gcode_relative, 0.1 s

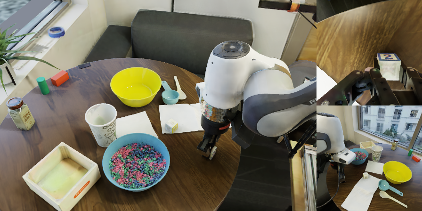R 435 50 19, -1 0 -100, 27 96 0, 30. Camera 438 521 651, 22 -67 -71, -95 -31 0

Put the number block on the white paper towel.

G91 G1 X0.0 Y0.0 Z0.0 A0.0 B0.0 C0.0 S0.0
